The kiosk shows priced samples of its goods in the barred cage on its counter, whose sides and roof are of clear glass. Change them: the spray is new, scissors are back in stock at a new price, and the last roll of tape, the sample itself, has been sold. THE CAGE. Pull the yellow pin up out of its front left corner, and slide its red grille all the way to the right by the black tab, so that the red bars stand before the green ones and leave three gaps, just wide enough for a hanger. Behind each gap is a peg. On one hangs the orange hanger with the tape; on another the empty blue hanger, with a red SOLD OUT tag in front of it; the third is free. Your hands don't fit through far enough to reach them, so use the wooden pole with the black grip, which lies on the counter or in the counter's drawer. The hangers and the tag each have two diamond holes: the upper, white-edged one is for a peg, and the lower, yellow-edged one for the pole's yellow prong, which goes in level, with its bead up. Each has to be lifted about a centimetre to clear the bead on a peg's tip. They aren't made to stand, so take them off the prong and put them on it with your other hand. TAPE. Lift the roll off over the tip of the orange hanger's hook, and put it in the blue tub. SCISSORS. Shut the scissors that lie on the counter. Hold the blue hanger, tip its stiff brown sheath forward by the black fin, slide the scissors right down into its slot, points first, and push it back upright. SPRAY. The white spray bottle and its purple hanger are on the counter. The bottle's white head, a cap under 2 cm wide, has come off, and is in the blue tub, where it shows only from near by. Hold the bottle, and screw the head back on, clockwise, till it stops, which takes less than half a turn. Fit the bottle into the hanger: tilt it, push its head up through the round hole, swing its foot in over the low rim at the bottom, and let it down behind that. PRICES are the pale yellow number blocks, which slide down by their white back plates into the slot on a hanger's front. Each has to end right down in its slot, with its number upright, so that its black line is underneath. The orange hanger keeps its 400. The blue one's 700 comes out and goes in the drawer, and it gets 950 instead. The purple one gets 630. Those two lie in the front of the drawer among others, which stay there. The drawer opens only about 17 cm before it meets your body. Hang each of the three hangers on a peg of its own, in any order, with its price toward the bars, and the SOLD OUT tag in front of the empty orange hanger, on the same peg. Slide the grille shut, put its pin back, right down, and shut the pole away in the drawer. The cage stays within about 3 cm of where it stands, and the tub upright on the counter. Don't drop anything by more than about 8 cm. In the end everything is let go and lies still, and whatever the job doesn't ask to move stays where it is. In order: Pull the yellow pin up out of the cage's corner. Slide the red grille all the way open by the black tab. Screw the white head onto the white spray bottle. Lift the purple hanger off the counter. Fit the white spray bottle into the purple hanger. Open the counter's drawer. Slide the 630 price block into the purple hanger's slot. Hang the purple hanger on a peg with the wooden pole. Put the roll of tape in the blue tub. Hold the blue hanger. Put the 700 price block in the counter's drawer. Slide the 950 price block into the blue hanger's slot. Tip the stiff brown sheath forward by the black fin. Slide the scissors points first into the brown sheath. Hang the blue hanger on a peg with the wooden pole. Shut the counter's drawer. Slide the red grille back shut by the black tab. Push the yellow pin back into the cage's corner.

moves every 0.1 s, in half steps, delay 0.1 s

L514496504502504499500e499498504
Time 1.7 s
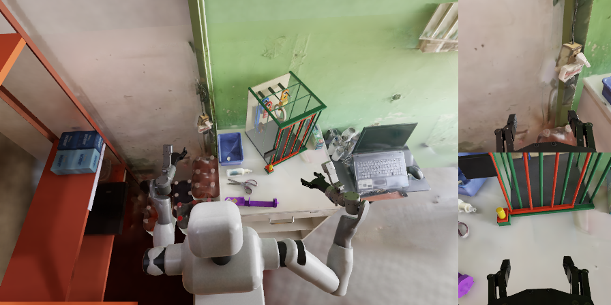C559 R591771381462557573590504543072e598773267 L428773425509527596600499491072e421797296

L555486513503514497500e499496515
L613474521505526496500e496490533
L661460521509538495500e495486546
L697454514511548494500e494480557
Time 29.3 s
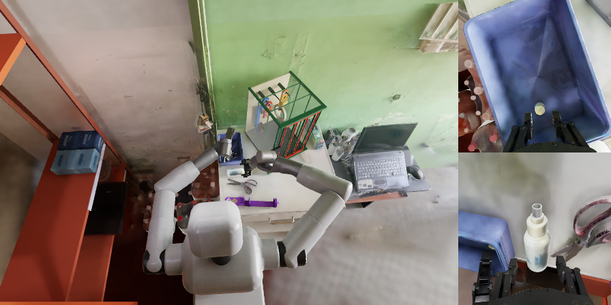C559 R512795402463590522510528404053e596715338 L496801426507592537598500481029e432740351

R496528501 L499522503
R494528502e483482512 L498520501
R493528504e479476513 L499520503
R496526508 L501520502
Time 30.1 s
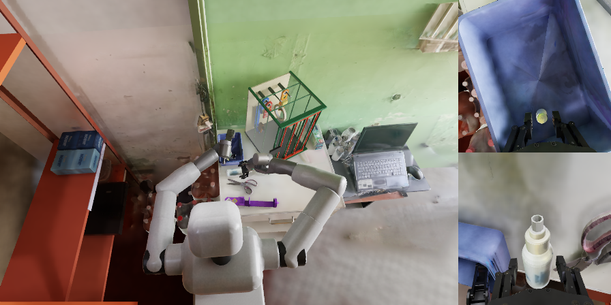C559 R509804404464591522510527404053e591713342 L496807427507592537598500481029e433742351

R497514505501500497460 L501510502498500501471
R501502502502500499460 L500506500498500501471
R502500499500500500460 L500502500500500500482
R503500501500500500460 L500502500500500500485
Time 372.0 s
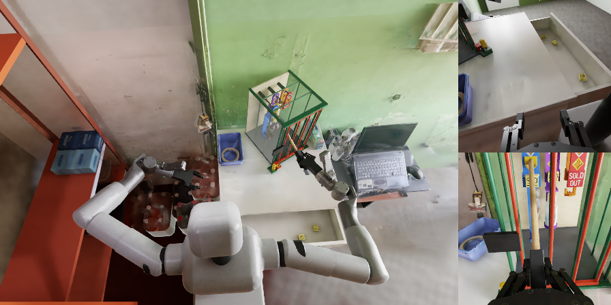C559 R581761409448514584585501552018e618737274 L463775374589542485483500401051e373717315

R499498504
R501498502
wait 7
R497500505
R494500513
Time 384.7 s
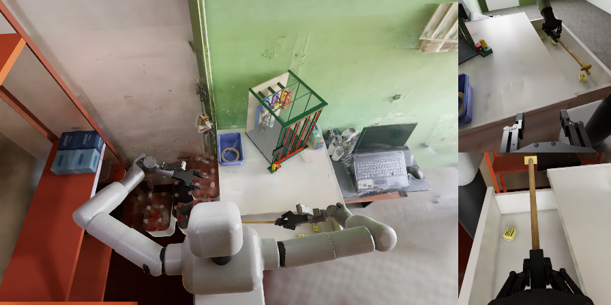C559 R557807334410543496497503600018e617711297 L463775374589542485483500401051e373717315

R562496496504500480490e488454496
R547496495503500484490e491466492
R528496497503500490490e494480494
R511498501e497490497
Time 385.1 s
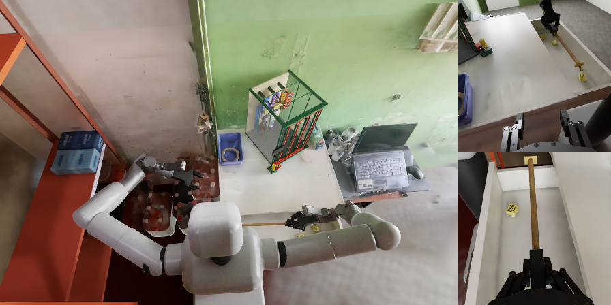C559 R568806333416555497497501600018e615703296 L463775374589542485483500401051e373717315

hold
hold
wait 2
R502512499
R502524499
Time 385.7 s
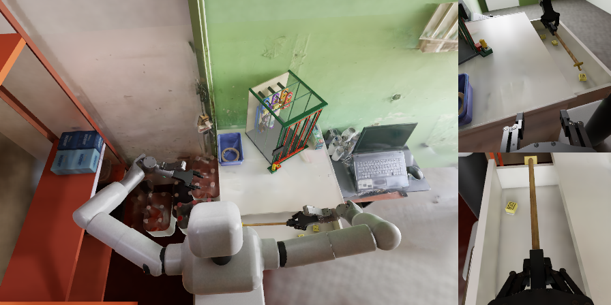C559 R569806333417555497497500600018e615703296 L463775374589542485483500401051e373717315

R500530500
R501518502
R501518502
R503526501
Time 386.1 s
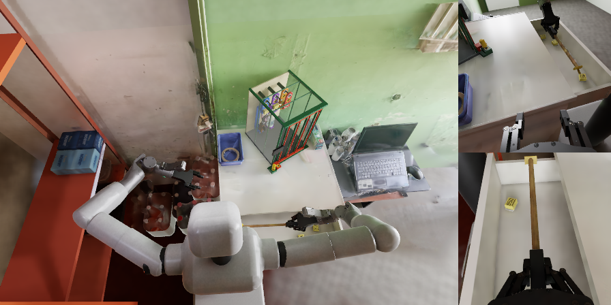C559 R569811333417555497497500600018e616707295 L463775374589542485483500401051e373717315

R500532500e510538486
R500530500e510536486
R499522503
R501522504
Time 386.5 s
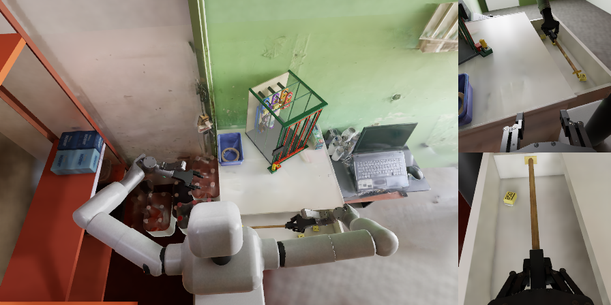C559 R569817332417555497497500600018e618714293 L463775374589542485483500401051e373717315

R501528504
R501530502
R501530502
R501522502
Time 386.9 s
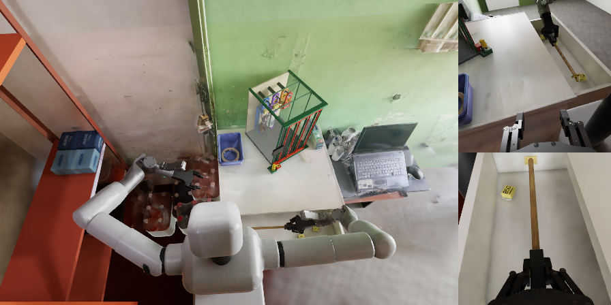C559 R570823332417555497497500600018e619720292 L463775374589542485483500401051e373717315

R499522503
R501528502
R501530502
R501530504
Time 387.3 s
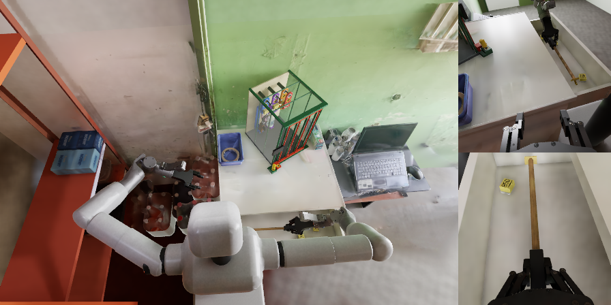C559 R570828332417555497497501600018e619726291 L463775374589542485483500401051e373717315

R499522504
R499522503
R501524504
R501518502
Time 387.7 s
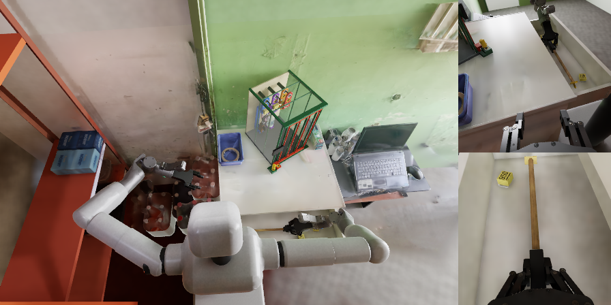C559 R570833332417555497497501600018e619731290 L463775374589542485483500401051e373717315

R499516504
R501520504
R499516503
R499506504500502500518
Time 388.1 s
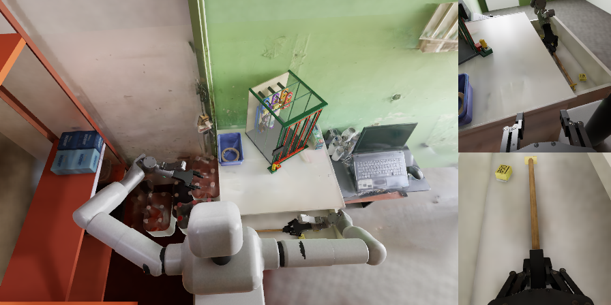C559 R570836332417555497496500600018e619735290 L463775374589542485483500401051e373717315

R501504502499502498518
R499504498497502499515
hold
hold
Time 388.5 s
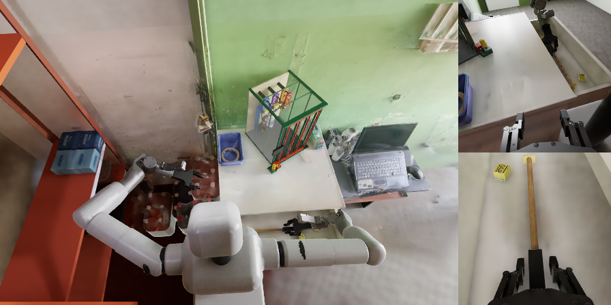C559 R569836333417556498497500600034e619734290 L463775374589542485483500401051e373717315

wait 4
R502488499
R504476501
R507470502
R504480501
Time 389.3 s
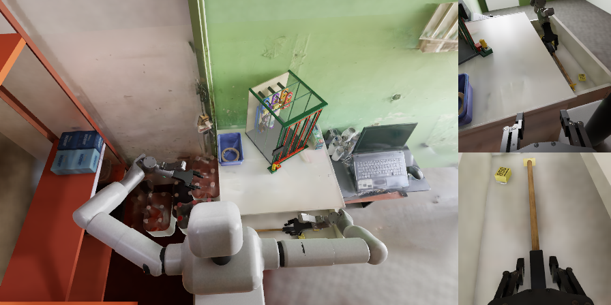C559 R570833333417556498498501600034e619732290 L463775374589542485483500401051e373717315

R504480499
R504474499
R506470500
R504476501
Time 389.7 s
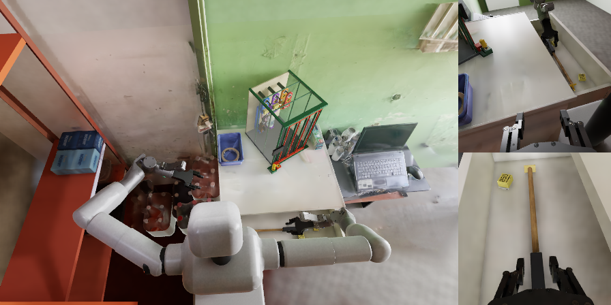C559 R571828333417556498498501600034e619727291 L463775374589542485483500401051e373717315

R502488499
hold
hold
hold
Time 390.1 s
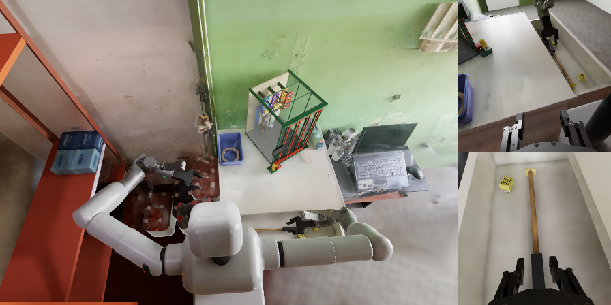C559 R571826333417556498498501600034e619723292 L463775374589542485483500401051e373717315

hold
R502494499e501492502
R506480494504502499500e497466505
R511460490506508498500e493432511
R515444482503512497500e485408518
R518432483503516495500e474394524
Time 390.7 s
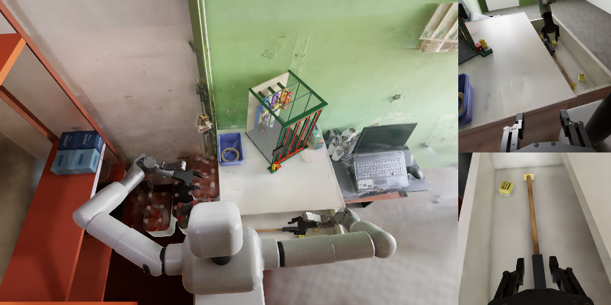C559 R573820332417556503502498600034e618715293 L463775374589542485483500401051e373717315

R518430483503520495500e466394524
R517432488501522496500e460406524
R514444491501520496500e463426521
R509466495501512496500e475454515
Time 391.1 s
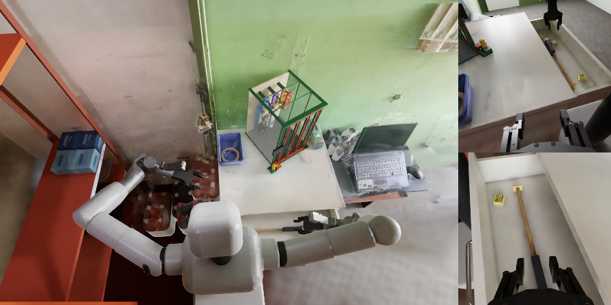C559 R576805331421558519519494598034e612695298 L463775374589542485483500401051e373717315

R503486495e489482506
hold
hold
hold
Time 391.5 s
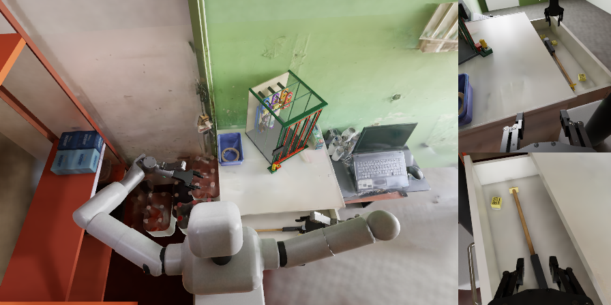C559 R577803330422559520520494598034e609691299 L463775374589542485483500401051e373717315

hold
R501502497498504501500e502502499
R504508488496512501500e501500497
R509514471494524500500e502500493
R513518458492534501500e501498489
R518518447489542499500e500496487
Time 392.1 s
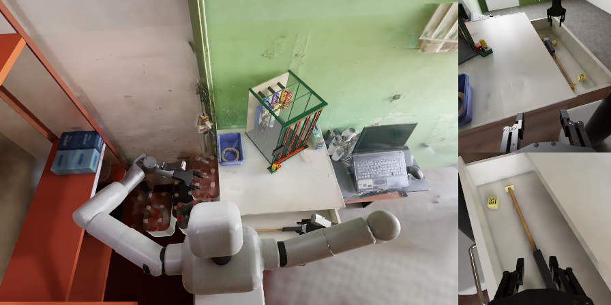C559 R579806325426560530536498593034e609691298 L463775374589542485483500401051e373717315

R524518439488550496500e499496485
R528516433487554494500e499494485
R533512430487554492500e499496485
R533508428487552492500e499496485
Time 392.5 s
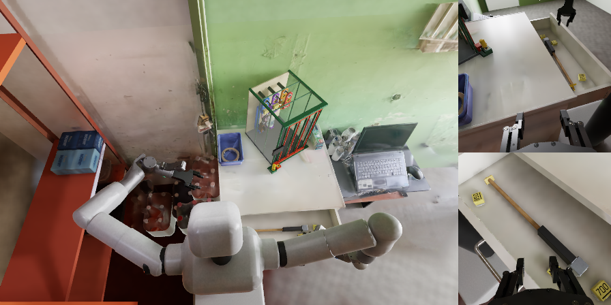C559 R584809315441565548564502576034e609690296 L463775374589542485483500401051e373717315

R532502432488548489500e499496485
R528500440489542491500e498496488
R522498452491532492500e499496490
R511498471496518495500e500498494
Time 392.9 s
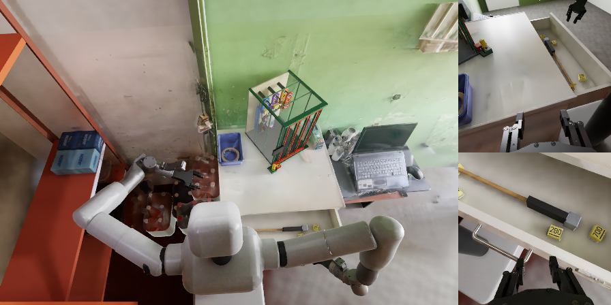C559 R591809302464573558586502552034e609689293 L463775374589542485483500401051e373717315

R502500489497506499500e499500498
hold
hold
hold
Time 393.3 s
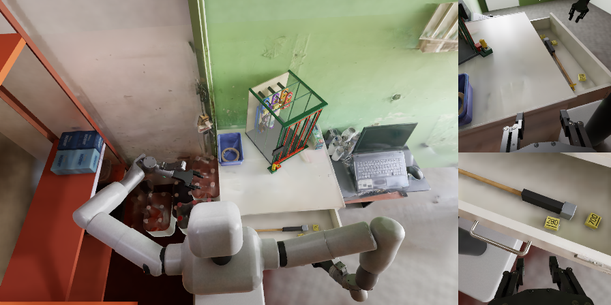C559 R592809299468574558588501547034e610690292 L463775374589542485483500401051e373717315

hold
R509522501499502498500e508514497
R528572507494504494500e526548495
R539610516491506492500e536574494
R525592519494504496500e530566494
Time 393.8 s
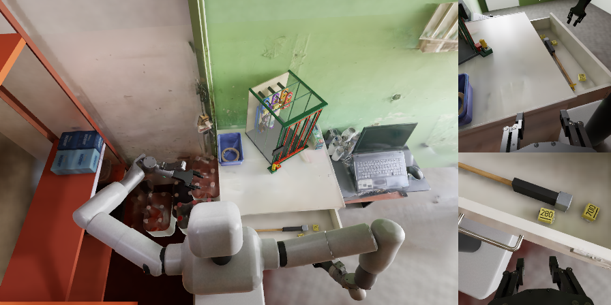C559 R597822300473578556590500544034e612695292 L463775374589542485483500401051e373717315

R508542512e514532497
R502510506
hold
hold
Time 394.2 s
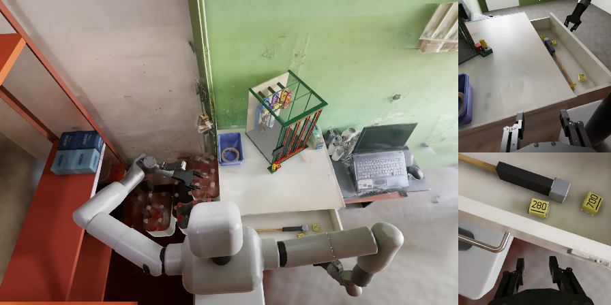C559 R598827302474579556590499543034e615701291 L463775374589542485483500401051e373717315

hold
hold
R498500507500500500466
R498500511500500500466
R499500515500500500478
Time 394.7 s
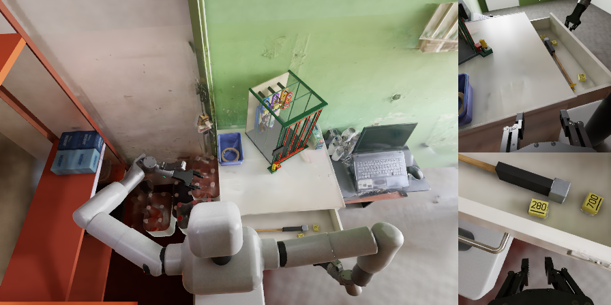C559 R598828303474579556590500543002e615701292 L463775374589542485483500401051e373717315

R499500515
R499498515
R499498515
R500498513
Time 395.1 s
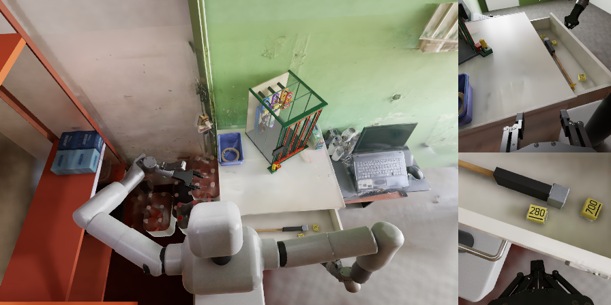C559 R598828306474579555590500543000e614700292 L463775374589542485483500401051e373717315

R499498511
R500500513
R499498515
R498498524e498492488
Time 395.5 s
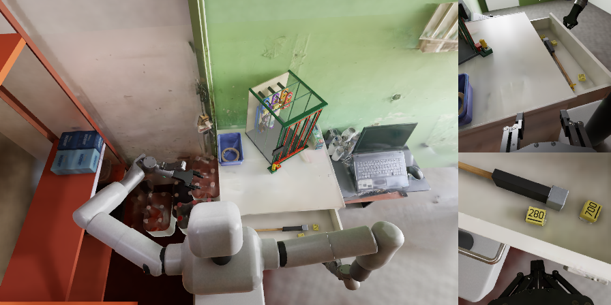C559 R598828307474579555590500543000e614699291 L463775374589542485483500401051e373717315

R498498530e496490489
R498496539
R498496539
R497496535
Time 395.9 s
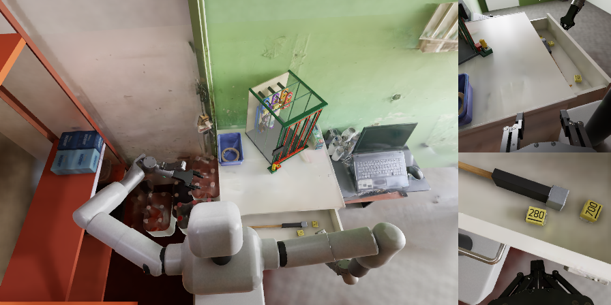C559 R597828312474579555590500543000e614698291 L463775374589542485483500401051e373717315

R498498532
R497498535
R498496537
R497496528
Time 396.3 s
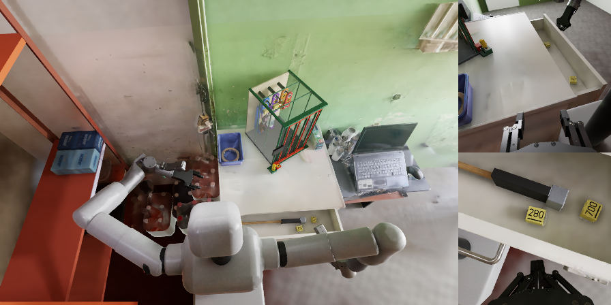C559 R597828319474580555590500543000e613697290 L463775374589542485483500401051e373717315

R498496526
R499498528
R499496534
R496496539
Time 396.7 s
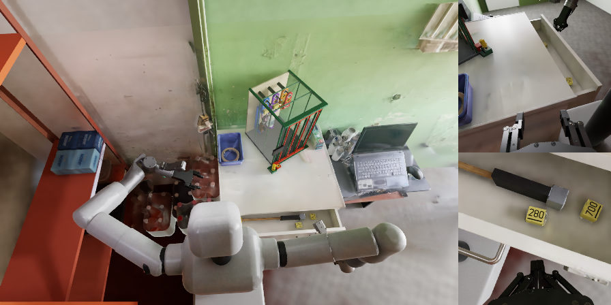C559 R597828323474580555590500543000e613696290 L463775374589542485483500401051e373717315

R497496528
R496496527
R499498528
R497496535
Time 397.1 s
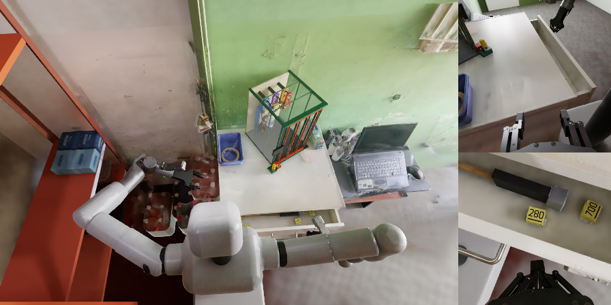C559 R596828327474580555590500543000e613696290 L463775374589542485483500401051e373717315

R498496537
R499496528
R498496524
R498498524
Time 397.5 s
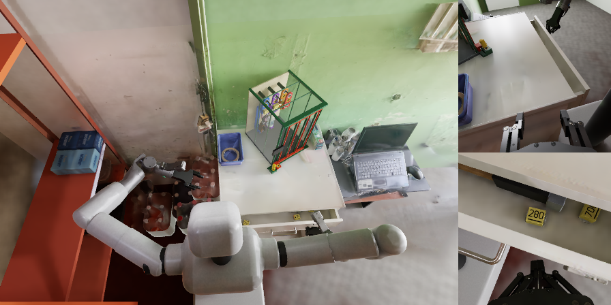C559 R596828333474579555590500543000e613696289 L463775374589542485483500401051e373717315

R498498526
R496498527
R498498524
R499498522
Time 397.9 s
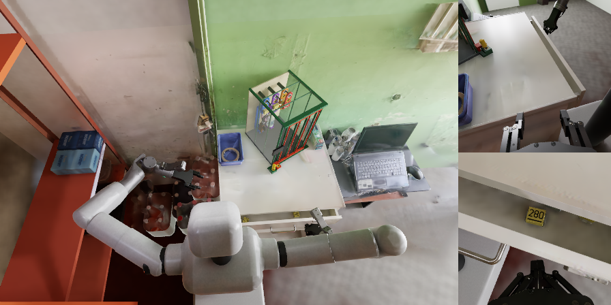C559 R596828337474579555590500543000e613696289 L463775374589542485483500401051e373717315

R500498519
R499498517
R499498515
R499498515
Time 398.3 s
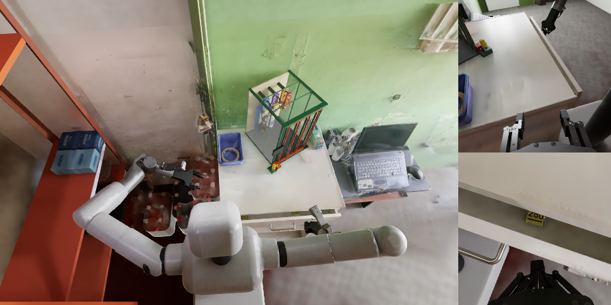C559 R596828340474579555590500543000e613697289 L463775374589542485483500401051e373717315

R499498515
R499496515
R500496513
R500498513
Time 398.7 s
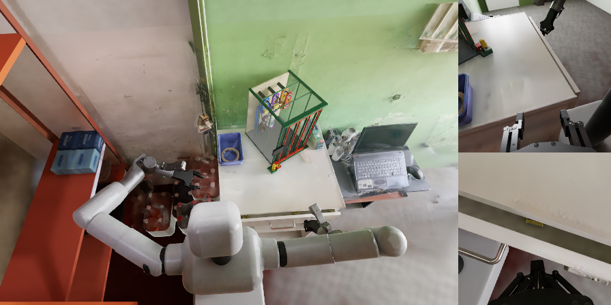C559 R595828342474579555590500543000e613697289 L463775374589542485483500401051e373717315

R500498513
R499498515
R499498515
R499498515
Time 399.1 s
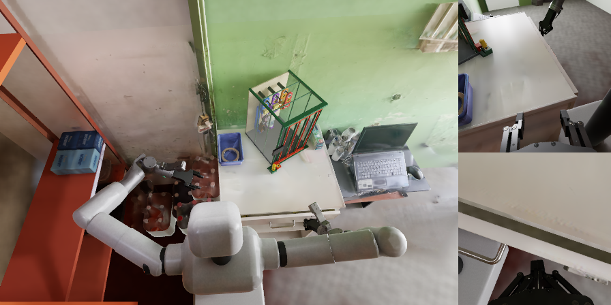C559 R595828344474579555590500543000e614697289 L463775374589542485483500401051e373717315

R500498513
R500498513e502506489
R499498509e502506487
R499496509
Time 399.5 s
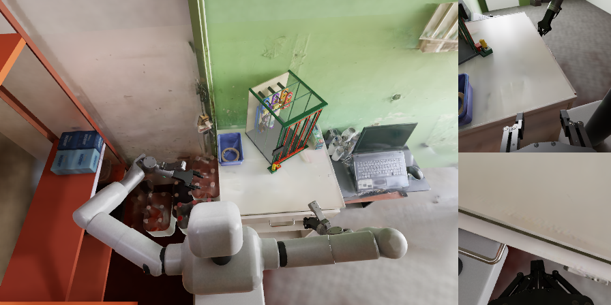C559 R595828345474579555590500543000e614698288 L463775374589542485483500401051e373717315

R499498504
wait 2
R499498504
R500498506
R498500507
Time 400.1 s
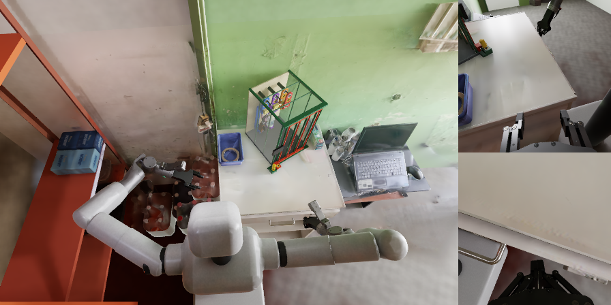C559 R595828346474579555590500543000e614698287 L463775374589542485483500401051e373717315

R499500509
R501498508
R501498508
R501498510
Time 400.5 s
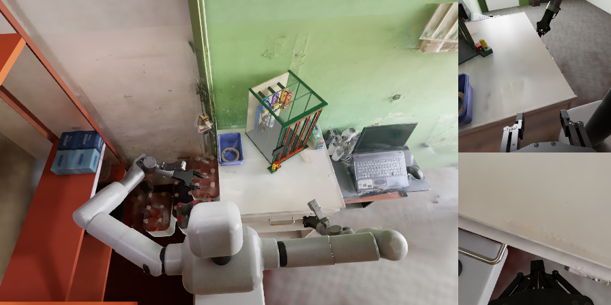C559 R595828347474579555590500544000e614698287 L463775374589542485483500401051e373717315

R501498510
R501498510
R501498508
R501500508
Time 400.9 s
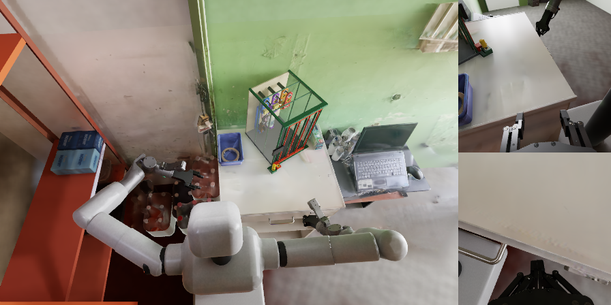C559 R595828348474579555590500544000e614699287 L463775374589542485483500401051e373717315

R501500508
R501498510
R501496510
R501496510
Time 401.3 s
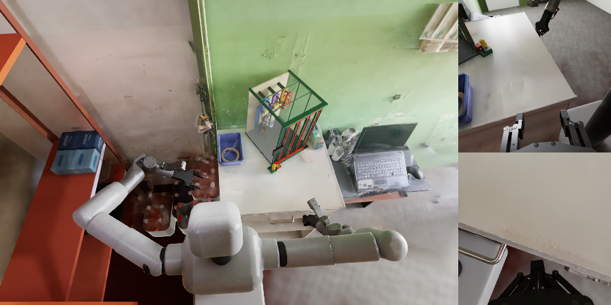C559 R595828348474580554590500544000e615699287 L463775374589542485483500401051e373717315

R501496510e501504491
R501496510
R499494511
R499494511
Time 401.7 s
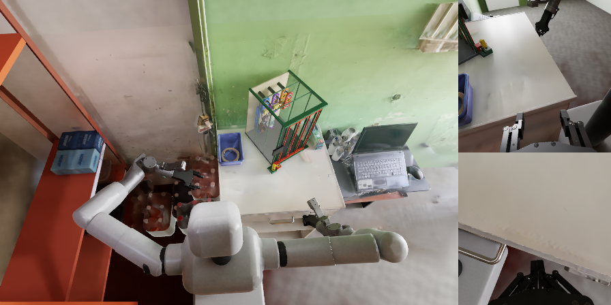C559 R595828348474580554590500544000e615699286 L463775374589542485483500401051e373717315

R501494510
R501494510
R499494511
R501494510
R501496510
R501496510
R501494510
R501494510
R497490505502502506500e499498496
R490480495502510518500e497494486
R482464485500522532500e495488472
R477448476502530544500e490484459
